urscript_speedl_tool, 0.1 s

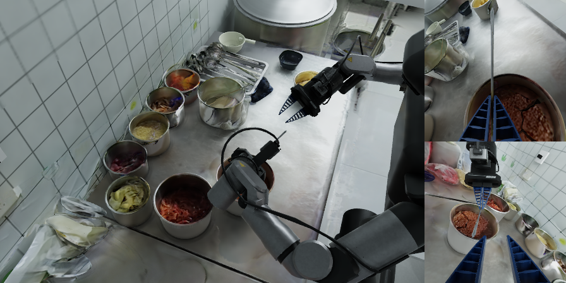R 242 850 826, -77 25 -59, -63 -48 61, 31. L 131 914 685, 32 60 74, 67 41 -62, 4. Camera 1109, 0 76 64, 100 0 0

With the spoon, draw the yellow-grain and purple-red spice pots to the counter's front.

speedl(in_tool([0.039, -0.049, 0.078, 0.00, 0.00, 0.00]), a=5) # right
rq_move(178) # right
speedl(in_tool([-0.065, -0.057, -0.091, 0.11, 0.07, 0.12]), a=5) # left
rq_move(255) # left
